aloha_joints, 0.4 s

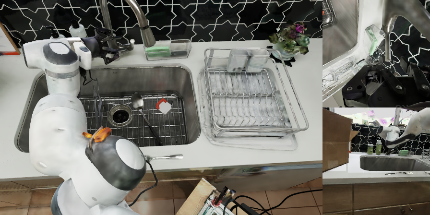R joints 12 56 -46 -63 -35 113 137, 702 -406 157, -17 -92 -37, 71 -37 60, 46. Camera 154 -13 741, 33 -40 -86, -76 -65 1
[0.203, 0.971, -0.798, -1.103, -0.602, 1.966, 2.399, 0.52]

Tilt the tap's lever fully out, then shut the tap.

[0.174, 0.971, -0.795, -1.124, -0.612, 2.009, 2.404, 0.52]
